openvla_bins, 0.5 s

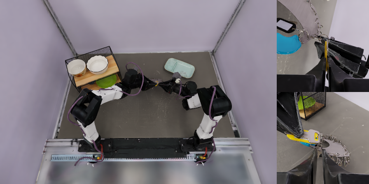R 145 -52 981, -86 -45 24, 51 -75 41, 10. L 100 -53 954, 78 -23 58, 32 -64 -69, 4. Camera 960, -3 -49 -87

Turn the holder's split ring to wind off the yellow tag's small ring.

128 129 128 128 127 127 29 128 129 129 128 128 129 0
